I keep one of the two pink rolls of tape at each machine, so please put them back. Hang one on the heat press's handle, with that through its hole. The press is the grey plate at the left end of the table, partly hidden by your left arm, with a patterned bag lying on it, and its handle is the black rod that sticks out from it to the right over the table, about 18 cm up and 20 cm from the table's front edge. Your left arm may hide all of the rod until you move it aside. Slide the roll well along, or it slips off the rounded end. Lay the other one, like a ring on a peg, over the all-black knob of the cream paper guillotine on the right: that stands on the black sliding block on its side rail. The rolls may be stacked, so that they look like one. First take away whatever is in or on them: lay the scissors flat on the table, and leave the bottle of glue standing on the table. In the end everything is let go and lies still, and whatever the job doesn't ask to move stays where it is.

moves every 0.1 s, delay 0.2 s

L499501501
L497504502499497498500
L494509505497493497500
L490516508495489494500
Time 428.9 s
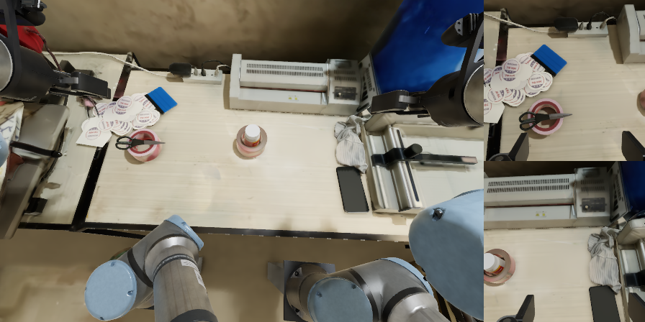C568 R575590314503588548600501493088 L424591326507588546599497490087

L485524510493484493500
L482531513492480491500
L479538515490475489500
L477544517489472488500
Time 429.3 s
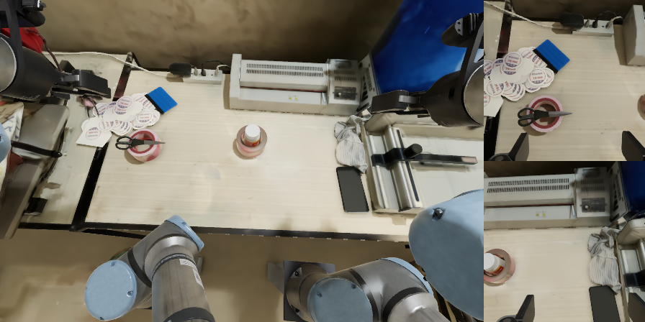C568 R575590314503588548600501493088 L422595327507590544600493498087

L475550518488468487500
L475556519486465487500
L475560519485462488500
L476564518485460489500
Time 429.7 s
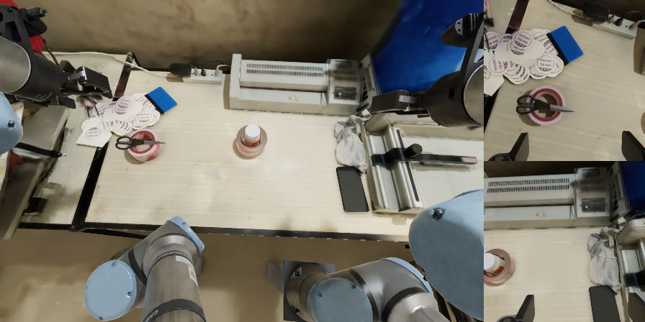C568 R575590314503588548600501493088 L416605331507593537596484522087

L477567517484459490500
L479570515484458491500
L481571513485458492500
L483571511485458494500
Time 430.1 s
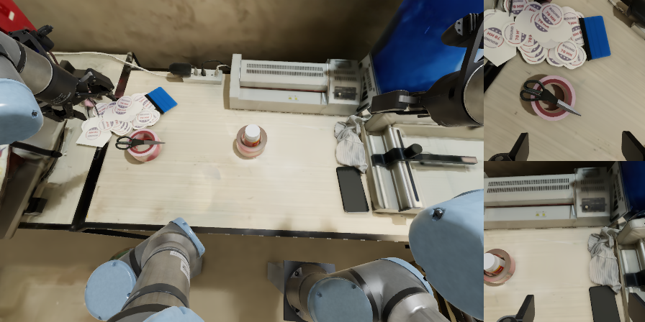C568 R575590314503588548600501493088 L411618335506596528584480550087

L485570508486459495500
L488568506486460497500
L490565504487462498500
L492560502488465499500
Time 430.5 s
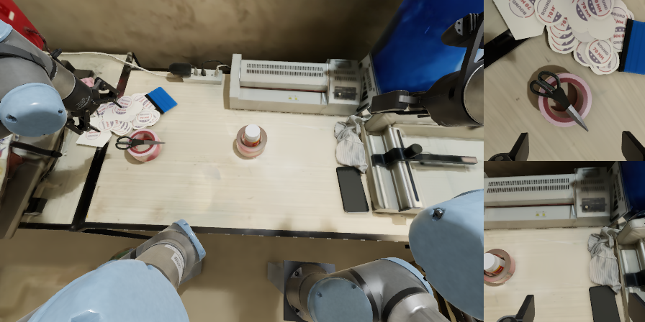C568 R575590314503588548600501493088 L406637339504599516557485581087

L493555501489468500500
L495549500491472500500
L496541499492476501500
L497533499494481501500
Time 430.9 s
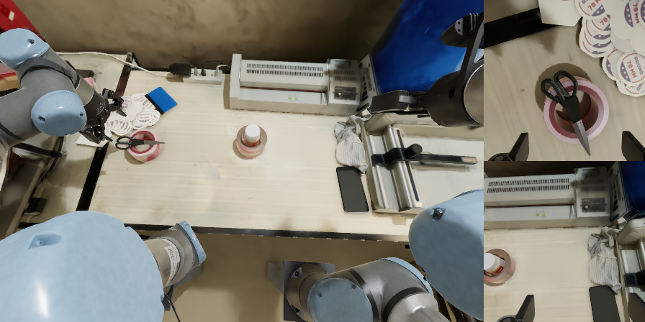C568 R575590314503588548600501493088 L404651340502600506530493595087

L498524499495487501500
L499515499497492501500
L500509499498495501500
L500505500
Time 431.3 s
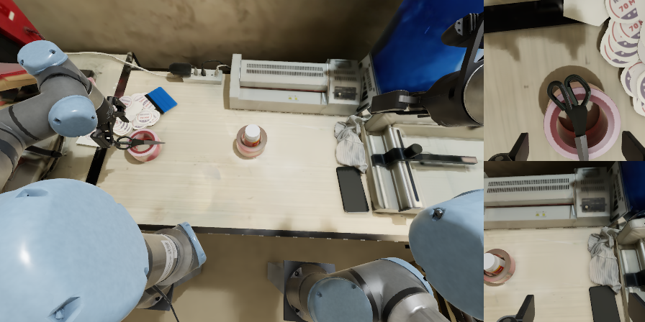C568 R575590314503588548600501493088 L403659339501600501514499599087

L500502500
hold
hold
hold
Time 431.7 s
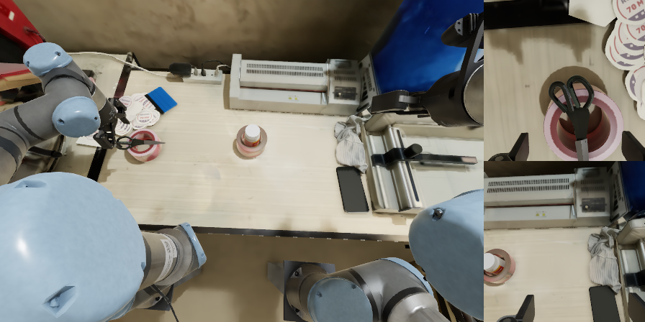C568 R575590314503588548600501493088 L403661339500600500510500599087

hold
L495504501
L491507501
L486510501
L483513500
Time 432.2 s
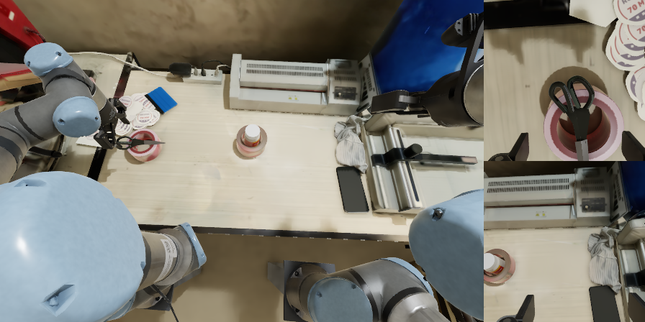C568 R575590314503588548600501493088 L403662339500600500510500599087

L482514500
L482514500
L486511500
L488512500
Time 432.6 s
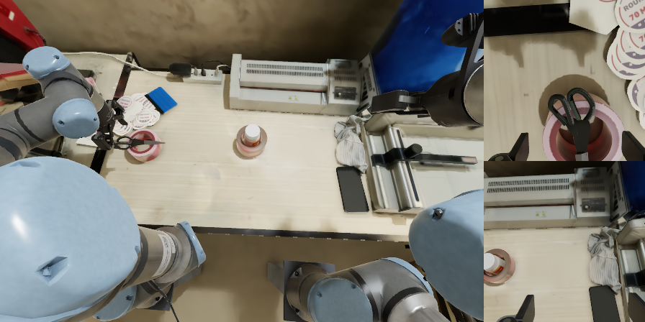C568 R575590314503588548600501493088 L400664340500600500510500599087

L490512500
L491512500
L493513500
L495513500
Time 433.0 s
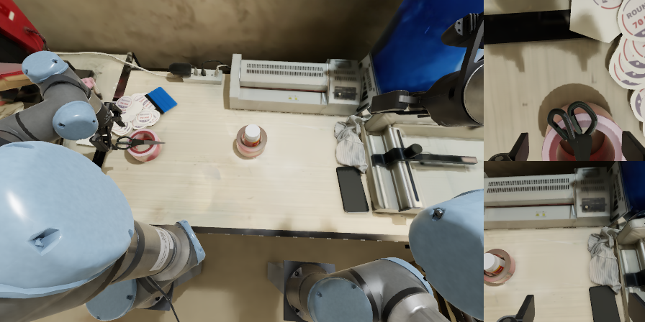C568 R575590314503588548600501493088 L397667340500600500510500599087

L496513500
L498512500
L498511499
L499510499
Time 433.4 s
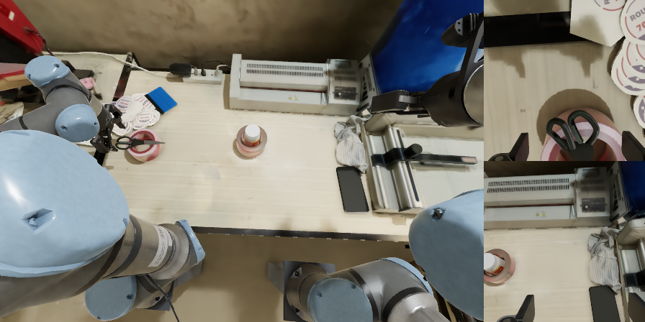C568 R575590314503588548600501493088 L395670340500600500510500599087

L499509499
L499508499
L499508500
L500507500
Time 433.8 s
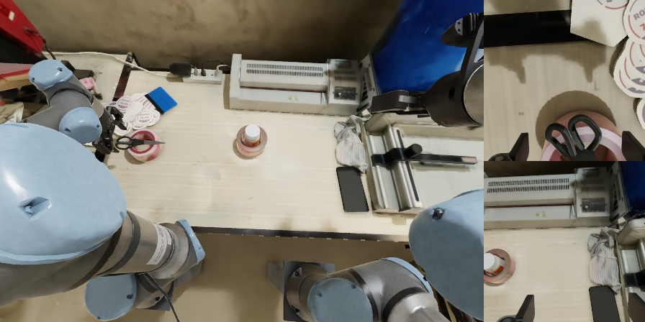C568 R575590314503588548600501493088 L395673340500600500510500599087

L500506500
L500505499
L500505499
L500505499
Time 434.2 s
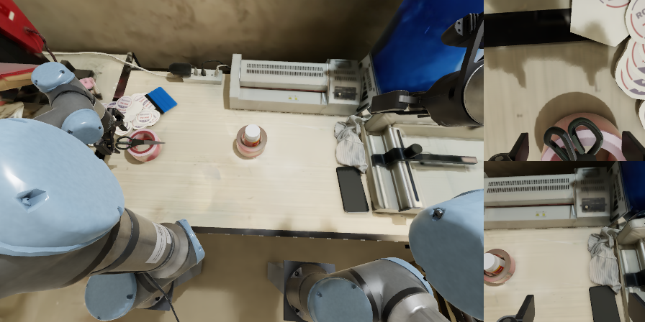C568 R575590314503588548600501493088 L395675340500600500510500599087

L500505499
L500504500
L500504500
L500504500
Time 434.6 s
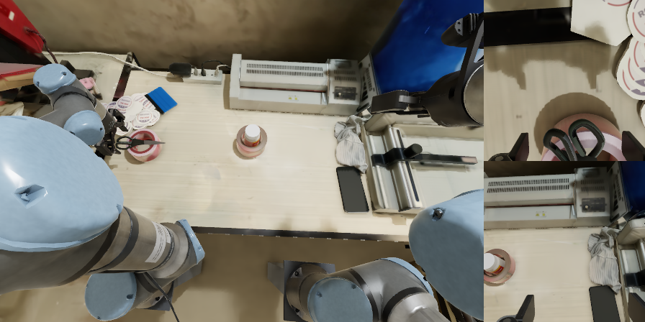C568 R575590314503588548600501493088 L395676340500600500510500599087

L500504500
L500504499
L500505499
L500504499
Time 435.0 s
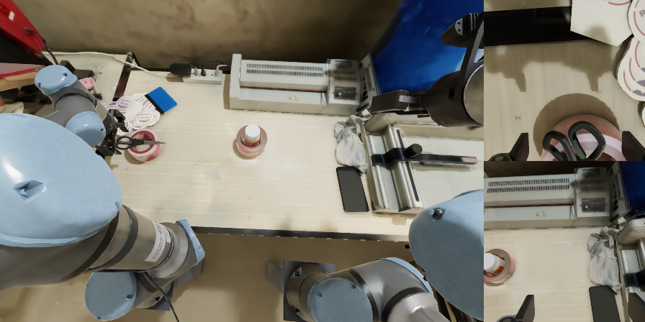C568 R575590314503588548600501493088 L395677340500600500510500599087

L500503500
L500501500
L500500500500499499460
L500499500500499499460
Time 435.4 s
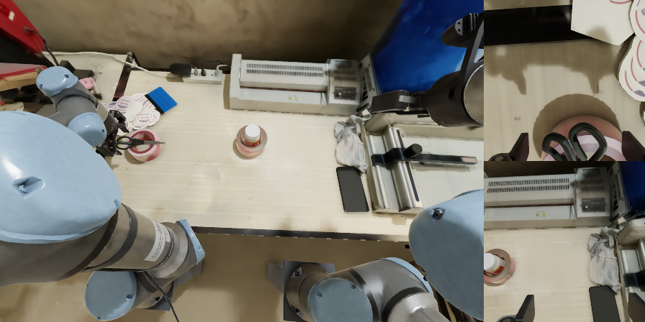C568 R575590314503588548600501493088 L395678340500600500510500599087

L500499500500499499460
hold
L499499500501500500460
L499499500501500500460
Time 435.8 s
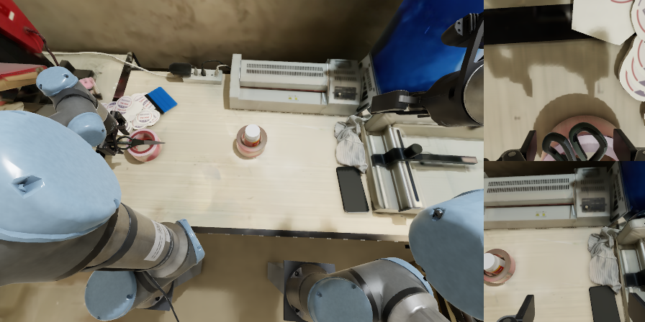C568 R575590314503588548600501493088 L395678340500600499509500600067

L499499500501500500460
L500500500500501500460
L500500500500501500460
hold
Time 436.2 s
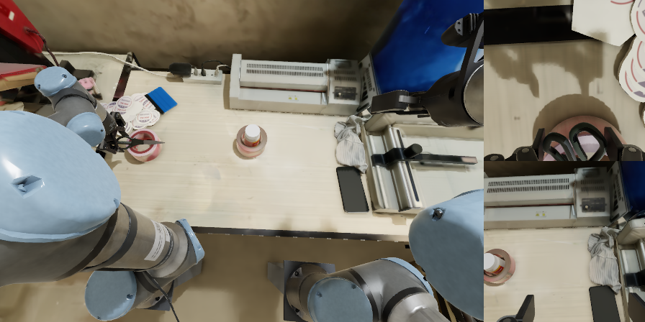C568 R575590314503588548600501493088 L395677340501600500509500600059

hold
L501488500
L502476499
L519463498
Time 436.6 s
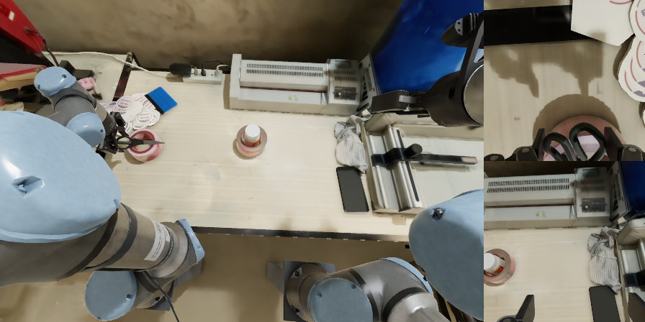C568 R575590314503588548600501493088 L395677340501600500510500600059

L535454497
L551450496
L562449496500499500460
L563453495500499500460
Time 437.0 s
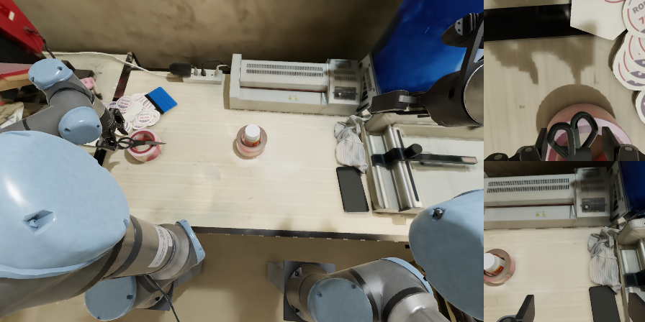C568 R575590314503588548600501493088 L397671340501600500510500599055

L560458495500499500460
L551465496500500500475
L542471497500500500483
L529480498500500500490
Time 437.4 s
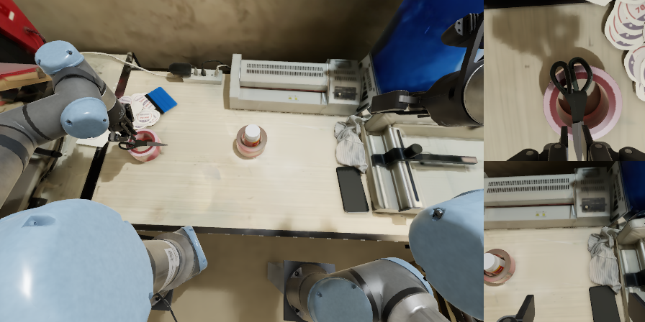C568 R575590314503588548600501493088 L413659338501600500510500600013

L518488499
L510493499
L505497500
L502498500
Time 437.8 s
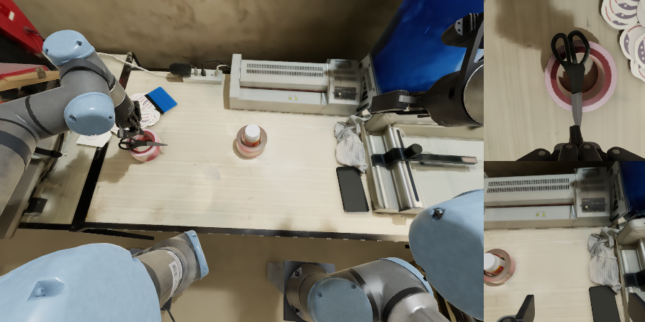C568 R575590314503588548600501493088 L421653338501600500510500600000

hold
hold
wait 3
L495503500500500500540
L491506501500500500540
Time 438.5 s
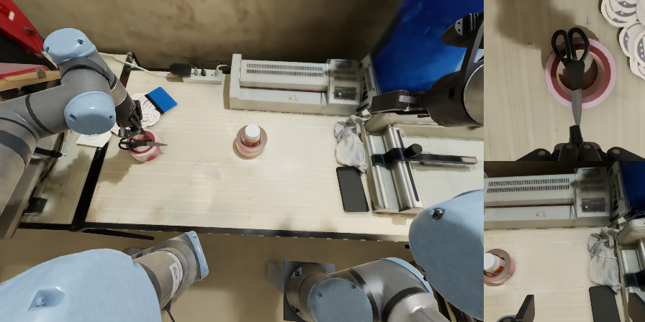C568 R575590314503588548600501493088 L422652338501600500510500600000

L486509501500501500540
L483511501500501500540
L481513501500501500540
L480513501500501500540
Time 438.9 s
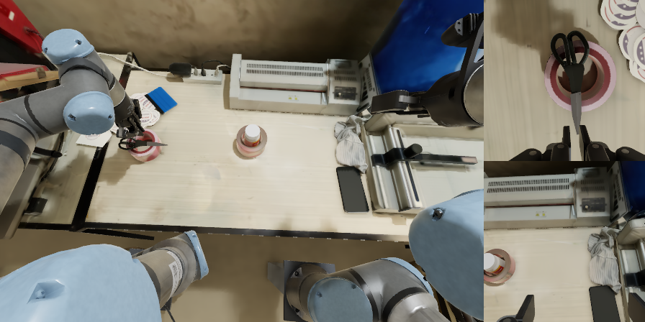C568 R575590314503588548600501493088 L420653338500600500510500600019

L480513501500501500540
L480513501500501500540
L480513501500501500533
L480513501499501500519
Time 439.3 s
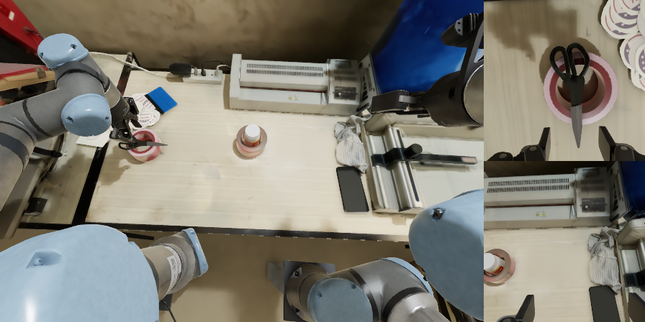C568 R575590314503588548600501493088 L416656338500600500511500599056

L480513501499501500506
L480513501
L479513500
L479513500
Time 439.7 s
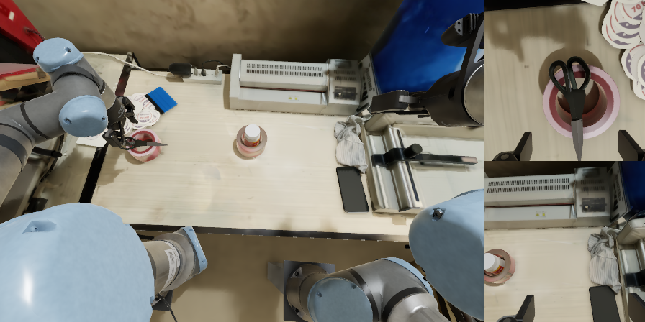C568 R575590314503588548600501493088 L411659339500600500511500599082

L479514500
L480514501
L480514501
L480514501500501501500
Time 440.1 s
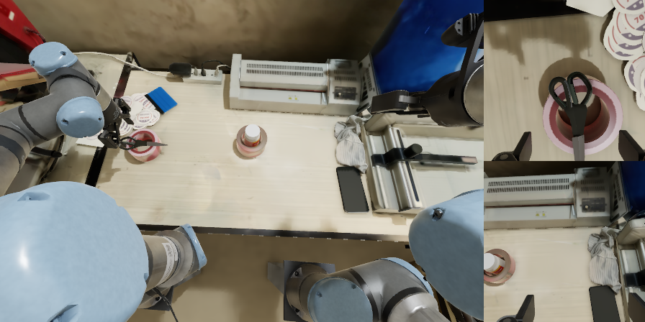C568 R575590314503588548600501493088 L406661339500600500512500599083

L482516500
L483517500
L487514500
L490515500
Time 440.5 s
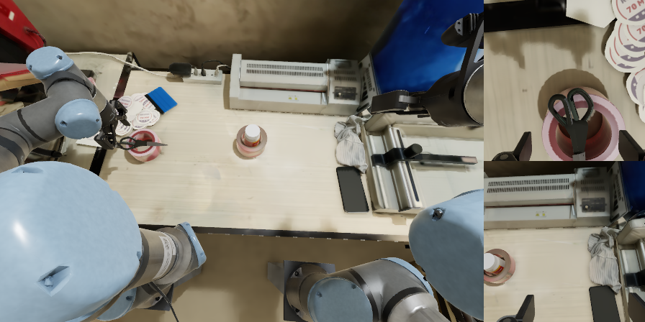C568 R575590314503588548600501493088 L402665340500600500512500599083

L492515499
L494514499
L495515499
L496514499
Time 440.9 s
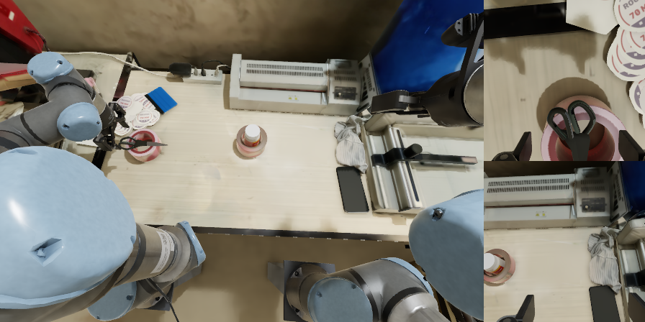C568 R575590314503588548600501493088 L399668340500600500513500599083

L497514499
L498513499
L498512499
L499511499
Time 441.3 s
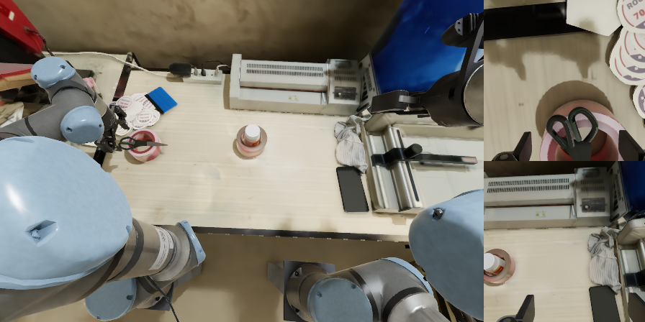C568 R575590314503588548600501493088 L398671340500600500513500599083

L499510499
L499510499
L499509499
L499508499
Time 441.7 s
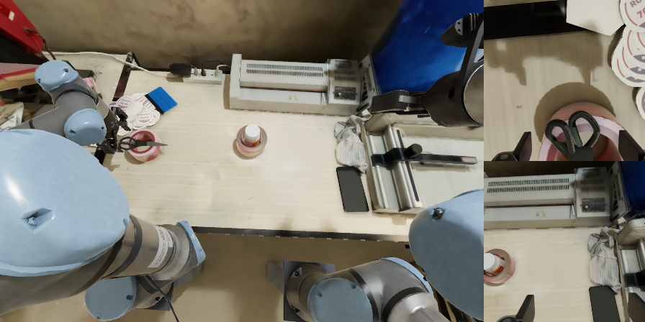C568 R575590314503588548600501493088 L398673340500600500513500599083

L499507499
L499507499
L499506499
L499506499
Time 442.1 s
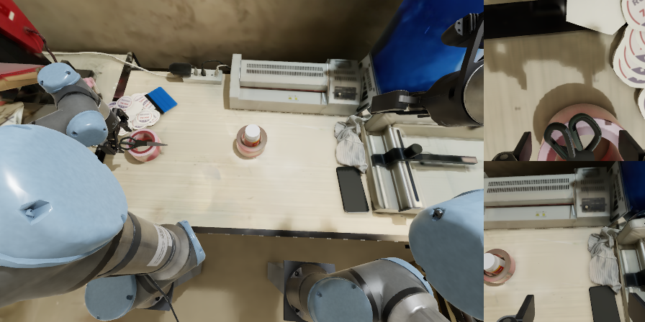C568 R575590314503588548600501493088 L398675340500600500513500599083

L500506499
L500506499
L500506499
L500506499
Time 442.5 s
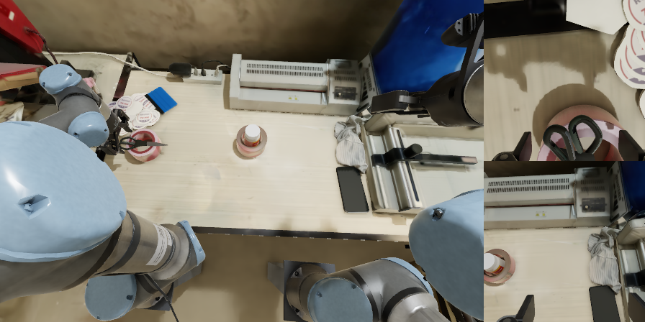C568 R575590314503588548600501493088 L398676340500600500513500599083

L499506499
L499506498
L500505498
L500504498
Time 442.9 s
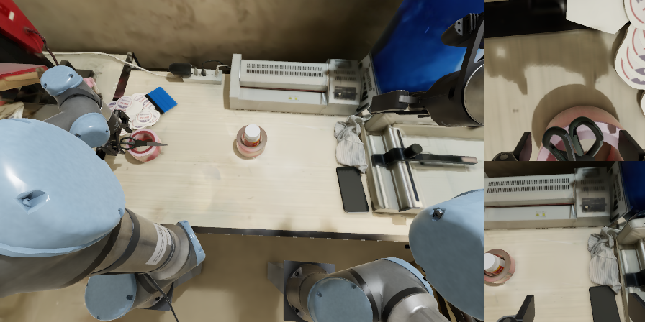C568 R575590314503588548600501493088 L398677340500600500513500599083

L499503499
L499502499500500500460
L499501499500500500460
L499501499500500500460
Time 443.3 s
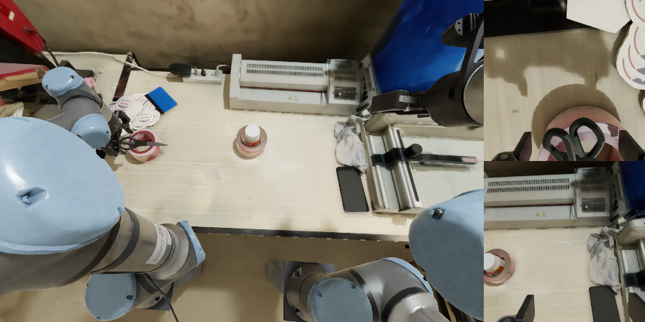C568 R575590314503588548600501493088 L398678340500600500513500599083

hold
L500500500500500500460
L500500500500500500460
L500500500500500500460
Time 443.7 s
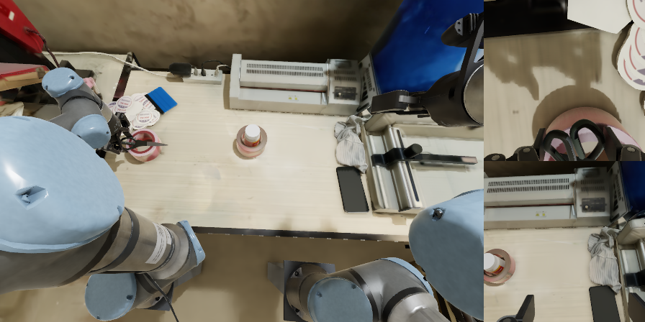C568 R575590314503588548600501493088 L398678340500600500513500599058

L500500500500500500460
L500490500
L500480500
L503469500
L506459501
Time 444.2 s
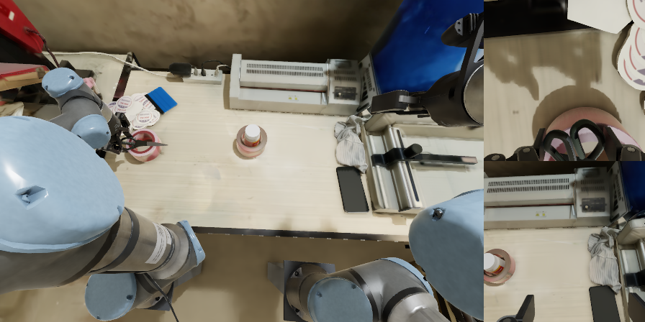C568 R575590314503588548600501493088 L398678340500600500513500599058

L516454500
L527450499
L534450499
L538450498
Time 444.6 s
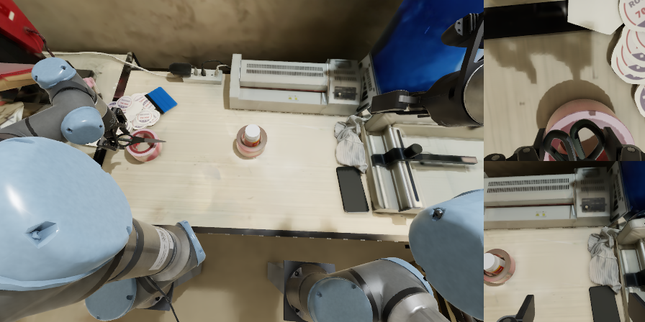C568 R575590314503588548600501493088 L399669340500600500513500599058

L535457499
L530463499
L521474499
L514483500
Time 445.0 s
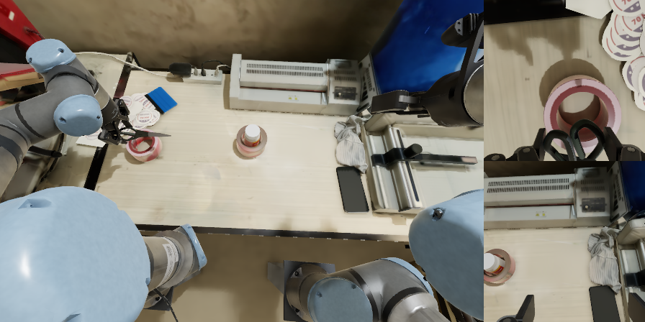C568 R575590314503588548600501493088 L407658339500600500513500599058

L508490500
L504494500
L502496500
L501497500
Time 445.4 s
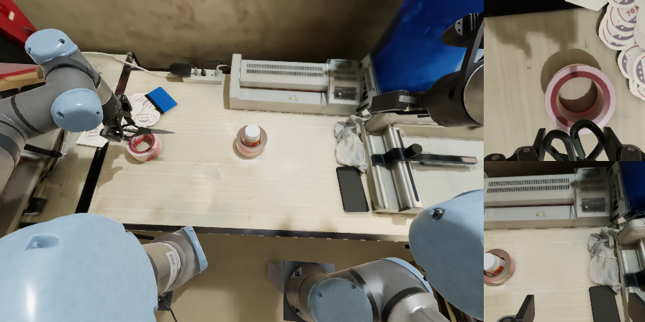C568 R575590314503588548600501493088 L411654339500600500513500599058

L501498501
hold
hold
hold
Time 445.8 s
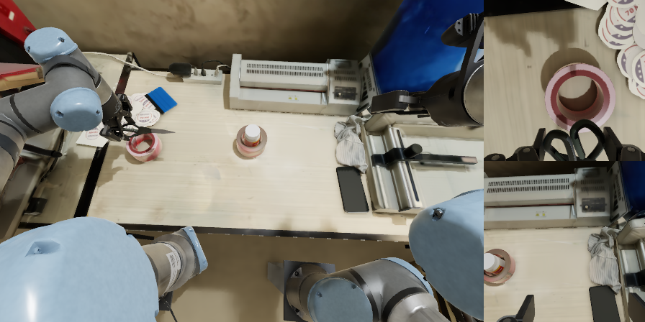C568 R575590314503588548600501493088 L412653339500600500513500599058

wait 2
L509511502500503500490
L534535506500511500490
L566566507500520500490
L596591501499529499490
L583578498499525499490
L587579488499525499490
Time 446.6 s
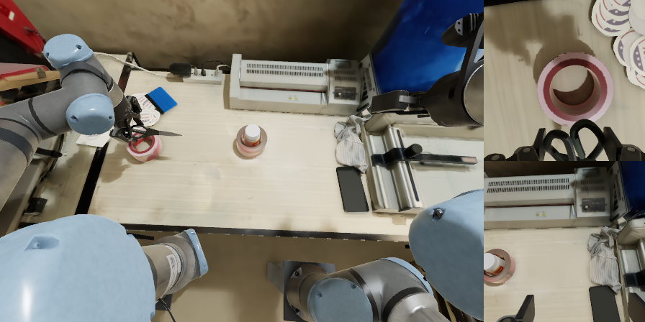C568 R575590314503588548600501493088 L416657340500600500517500598058

L572564484500521500490
L553546486500515500490
L534530489500510500490
L519516493500505500490
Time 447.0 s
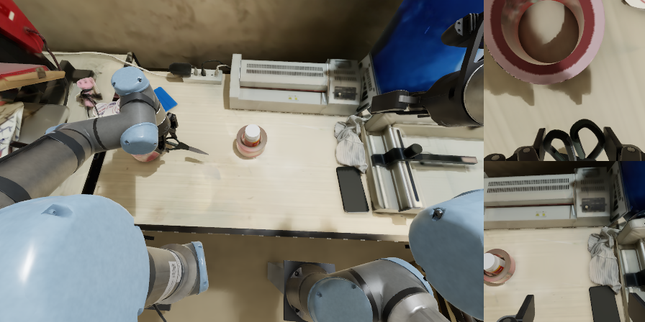C568 R575590314503588548600501493088 L439679339500600500540500592058

L509508496
L504504498
L502503499
L501502499
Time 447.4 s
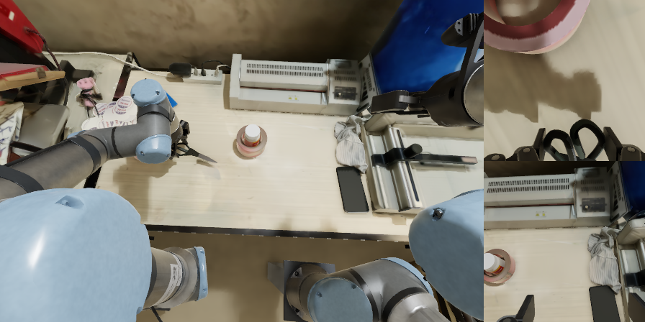C568 R575590314503588548600501493088 L446684337500600500546500589058

hold
hold
hold
L499501500
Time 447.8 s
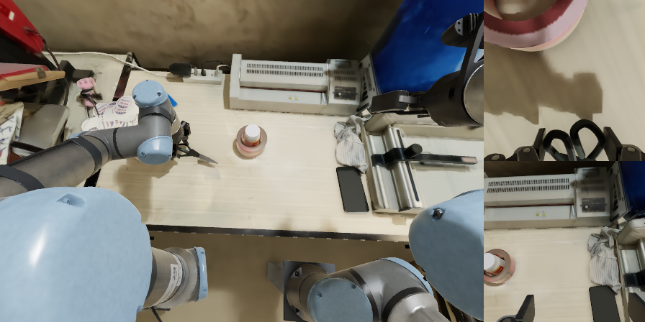C568 R575590314503588548600501493088 L446685336500600500546500589058

L499503501
L499505501
L499506501
L499506500
L499505500
L499505500
L499504500
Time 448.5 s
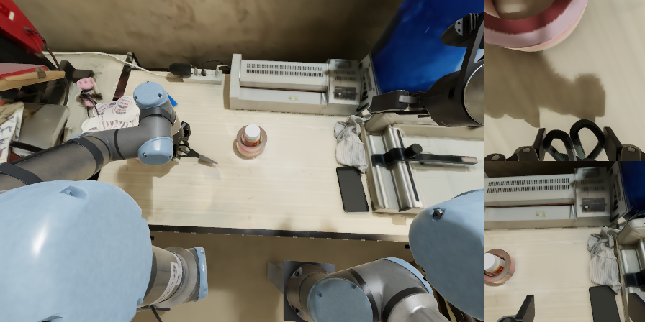C568 R575590314503588548600501493088 L446686336500600500546500589058

L500503500
L500503500
L500503500
L500504501
